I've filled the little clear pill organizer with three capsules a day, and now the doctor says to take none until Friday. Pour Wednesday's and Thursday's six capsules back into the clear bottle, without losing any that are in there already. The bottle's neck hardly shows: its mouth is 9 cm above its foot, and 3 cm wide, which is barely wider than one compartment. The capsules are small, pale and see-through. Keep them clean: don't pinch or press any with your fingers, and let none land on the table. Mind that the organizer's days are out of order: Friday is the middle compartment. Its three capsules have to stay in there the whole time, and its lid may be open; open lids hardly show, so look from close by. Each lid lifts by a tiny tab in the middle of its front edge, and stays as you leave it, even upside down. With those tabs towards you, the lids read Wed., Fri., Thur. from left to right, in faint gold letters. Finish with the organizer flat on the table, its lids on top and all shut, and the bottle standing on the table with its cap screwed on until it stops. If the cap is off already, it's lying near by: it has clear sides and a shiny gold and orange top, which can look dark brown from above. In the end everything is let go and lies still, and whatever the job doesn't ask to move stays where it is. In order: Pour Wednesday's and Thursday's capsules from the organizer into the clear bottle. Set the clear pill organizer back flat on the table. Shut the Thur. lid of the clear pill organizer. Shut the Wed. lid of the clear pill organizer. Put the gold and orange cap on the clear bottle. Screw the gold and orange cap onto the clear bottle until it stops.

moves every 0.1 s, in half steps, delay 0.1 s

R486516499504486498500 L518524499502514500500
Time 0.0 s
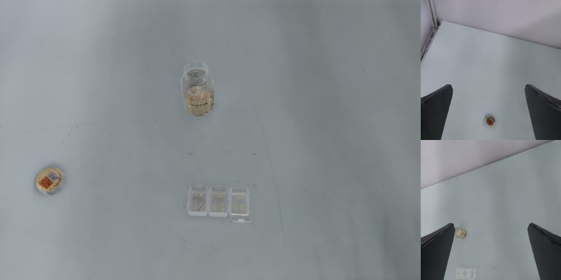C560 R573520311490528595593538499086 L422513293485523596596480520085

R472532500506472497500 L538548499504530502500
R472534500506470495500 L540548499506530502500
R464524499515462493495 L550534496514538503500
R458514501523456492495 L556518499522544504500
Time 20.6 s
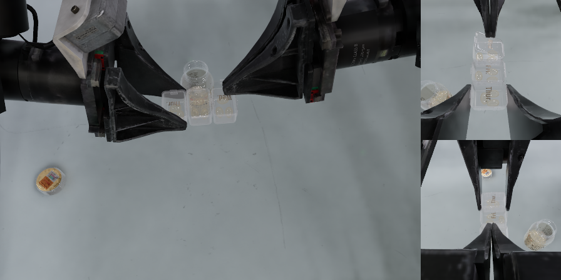C560 R508570308402517492493502600000 L495580307597523506506500400038

R573468496502504500538 L496500506488498499490
R579472492504512500538 L493498513478494500490
R581478489504518498532 L493498515470494500490
R586488485504522496540 L489500515464492499490
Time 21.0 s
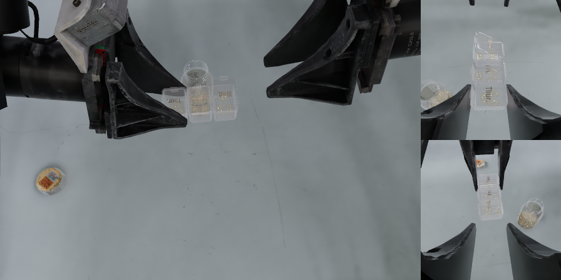C560 R519568310402519500501502600037 L495580309597523506507497400038

R586500485500526494539 L487502511458492499490
R583510489498526494528 L489502507458494499490
R557510491496518496500 L489500509452494498490
R529506492498508498500 L489496509448492498490
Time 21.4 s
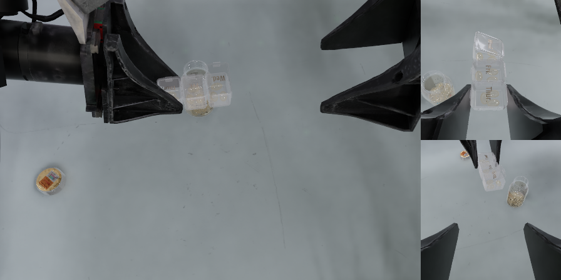C560 R534567309404521517517500599076 L494580313596525509514481403038

R507504493 L487496511442492495490
R501504492 L485496509438492495490
R499502492 L485496509436492495490
R501502492 L488496505436492495490
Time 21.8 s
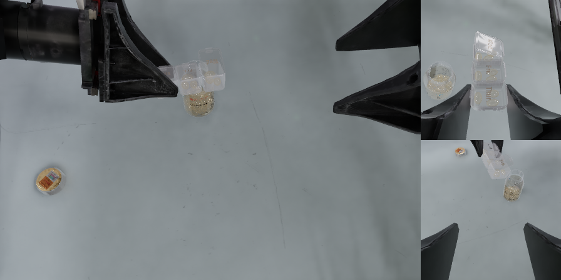C560 R535567309404522517518500598076 L492579318596527509519462410038

R501500492 L490496503438492499490
R500498494 L490498503440492501490
R498498496 L494498496454496502490
L495502494455494506490
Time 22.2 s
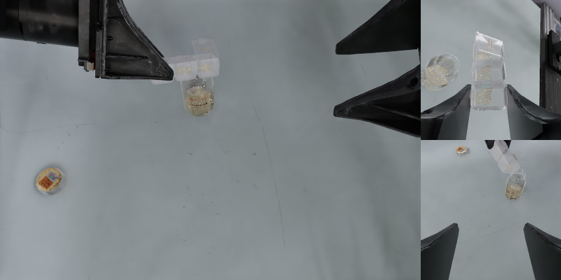C560 R535568308404522517518501598076 L490579322595529509525442423038

L493506493459492511490
L494504500461492513490
L492508503462490517490
L492512503460488519490
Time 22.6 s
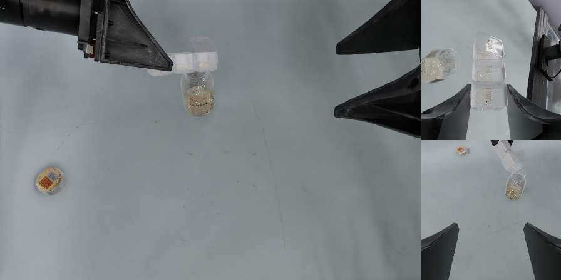C560 R535568308404522517518501598076 L490578324594534507530432433038

L492516501460488519490
L492514495467492513490
L495512490475494510490
L495510486484498505490
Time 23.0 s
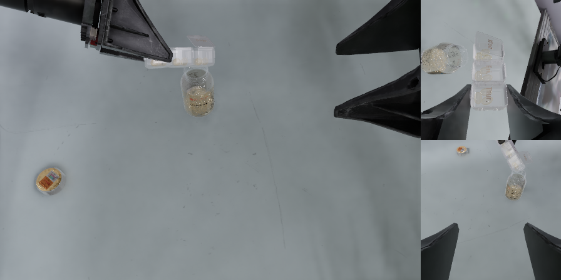C560 R535568308404522517518501598076 L489579326590542507538427444038

L497504488488498503490
L499502492492500501490
L499500492494500500490
L500500494
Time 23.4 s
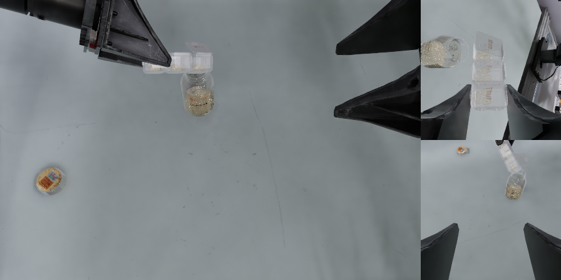C560 R535568308404522517518501598076 L488580325590544505540425448038

L500500496
L500500496
hold
hold
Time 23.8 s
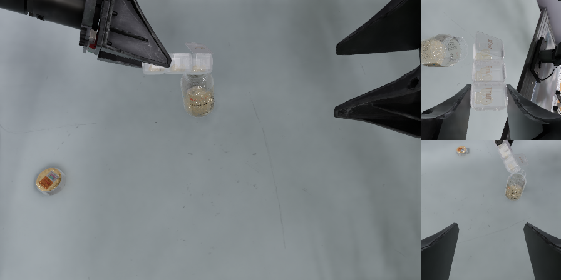C560 R535568308404522517518500598076 L488580325589544505541424449038

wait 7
L500506496486494499490
L498512496474488498490
L500516496464484497490
L502518500460482497490
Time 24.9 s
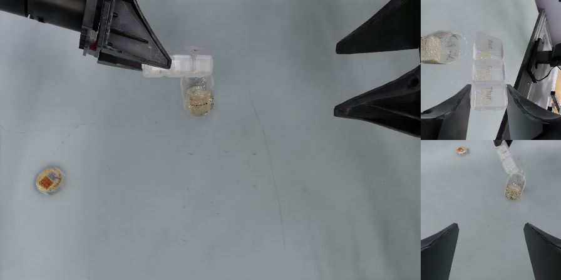C560 R535568308404522517517500598076 L488580324589545505542421455038

L503514506458480497490
L503512508456478494490
L505508508454478494490
L505502508454478494490
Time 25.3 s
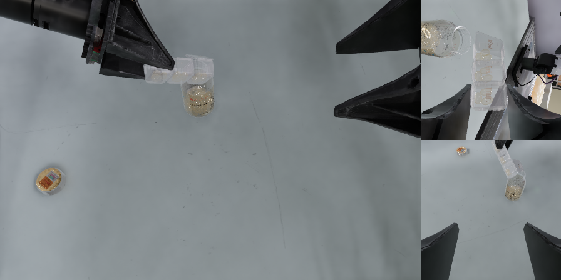C560 R535568308404522517517500598076 L489582324589545504544414475038

L505500510454478494490
L505498510454478496490
L503494514456476494490
L503492516456476494490
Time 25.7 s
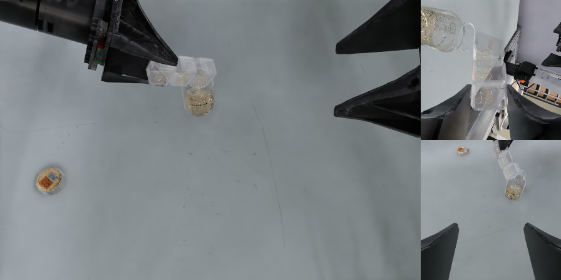C560 R535568308404522517517500598076 L489583324589545504545411500038

L503490518458476495490
L505492516456478494490
L505494516456478496490
L505492518456478496490
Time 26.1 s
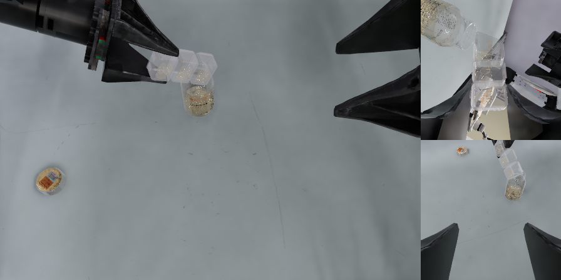C560 R535568308404522517517500598076 L490582325590544504542412523038

L502486520456478494490
L502484522458478497490
L500482524458476497490
L502480522458476497490
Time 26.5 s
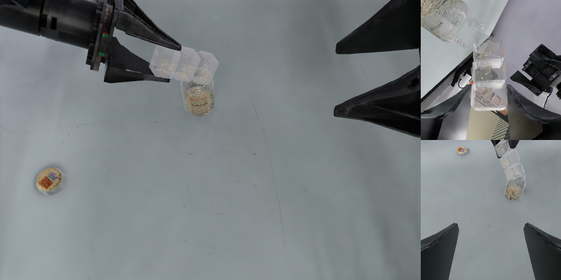C560 R535568308404522517517500598076 L490582327590544504537421548038

L500482522456476496490
L500482522456476496490
L500484524456478496490
L500484524456478496490
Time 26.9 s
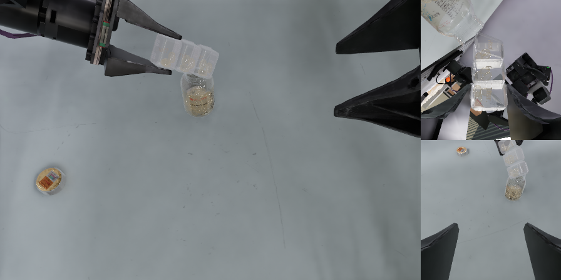C560 R535568308404522517517500598076 L490581328590544504531430565038

L500488520468484495490
L499490514478488496490
L499490510488494497490
L499492508494496498490
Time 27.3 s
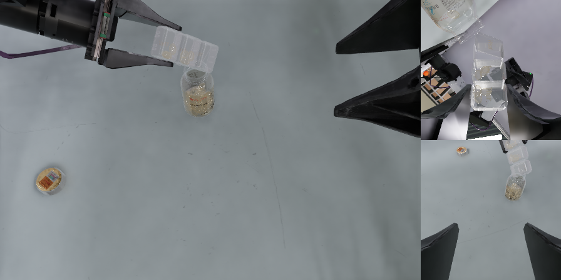C560 R535568308404522517517500598076 L490580330590544504525441577038

L499494508
L499494508
L499494508
L500496506
